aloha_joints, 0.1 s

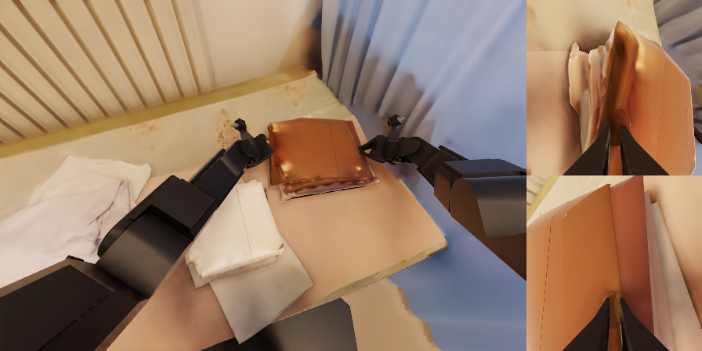R joints -43 19 7 -7 -41 40 33, 675 -293 93, 53 51 -68, 6 -82 -57, 9. L joints 31 -1 -34 43 68 6 -24, 673 10 107, 58 -52 -63, 8 -73 68, 9. Torso joints 60. Base. Camera 218 26 710, 51 0 -86, -1 -100 -1
[0.543, -0.023, -0.589, 0.747, 1.195, 0.103, -0.426, 0.09, -0.744, 0.329, 0.118, -0.125, -0.710, 0.695, 0.579, 0.09, 0.060, 0.000, 0.000, 0.000]

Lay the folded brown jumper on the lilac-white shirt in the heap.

[0.536, -0.029, -0.588, 0.798, 1.193, 0.149, -0.447, 0.00, -0.686, 0.334, 0.079, -0.284, -0.745, 0.623, 0.699, 0.00, 0.060, 0.000, 0.000, 0.000]
